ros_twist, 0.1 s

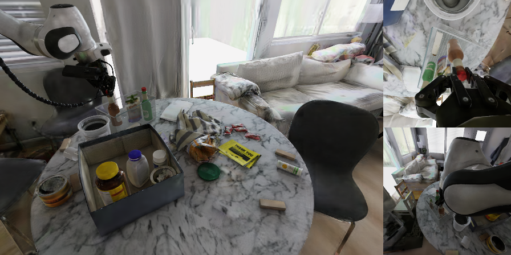R 652 244 195, 25 7 -97, -34 94 -2, 26. Camera 230 -506 551, 67 47 -57, 57 -82 0

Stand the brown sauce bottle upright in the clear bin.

twist: {linear: {x: 0.000, y: 0.002, z: -0.017}, angular: {x: 0.00, y: 0.00, z: 0.00}}
gripper: {position: 0.000}
